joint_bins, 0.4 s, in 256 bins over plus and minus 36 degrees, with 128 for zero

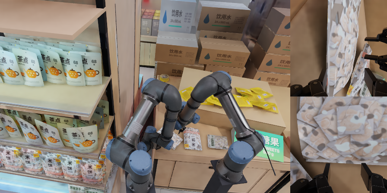R joints -61 -142 -114 -14 93 -102, 519 -128 -117, -4 4 -100, 77 64 0, 49. L joints 50 -31 126 -65 105 98, 425 -1 -116, 48 -74 -48, 26 -40 88, 60. Camera -501 368 1165, 76 -14 -64, -14 -99 5

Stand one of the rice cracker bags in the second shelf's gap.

128 126 128 130 128 128 144 128 130 126 128 128 128 174
